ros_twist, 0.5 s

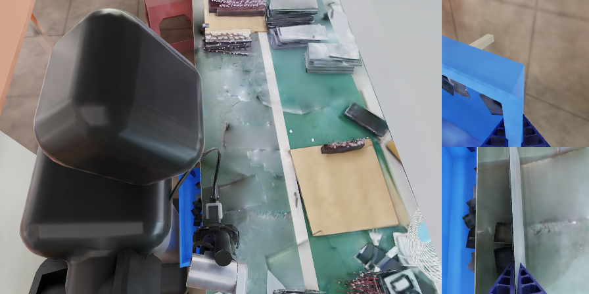R 159 -44 60, 0 57 -82, 100 0 1, 5. L 81 173 -67, 25 -46 -85, -8 87 -49, 11. Camera 158 -204 948, 3 43 -90, 100 -7 0

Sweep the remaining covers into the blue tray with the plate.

right_twist: {linear: {x: -0.054, y: 0.000, z: 0.005}, angular: {x: 0.00, y: 0.00, z: 0.00}}
right_gripper: {position: 0.004}
left_twist: {linear: {x: 0.000, y: 0.000, z: 0.000}, angular: {x: 0.00, y: 0.00, z: 0.00}}
left_gripper: {position: 0.000}
